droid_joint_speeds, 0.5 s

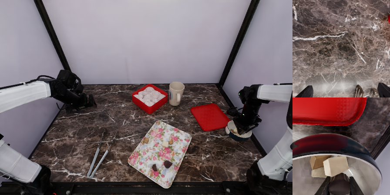R joints -9 96 60 -57 9 -30, 258 -483 50, -8 -15 -99, 30 -95 11, 29. L joints -9 86 64 -41 8 -21, 352 319 133, 41 -22 -89, 11 -95 28, 95. Camera -171 -3 652, 76 1 -65, 0 -100 -1

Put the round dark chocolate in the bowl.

[0.00, 0.00, 0.01, -0.01, -0.01, -0.01, 0.56, 0.00, 0.00, 0.00, 0.00, 0.00, 0.00, 0.00]
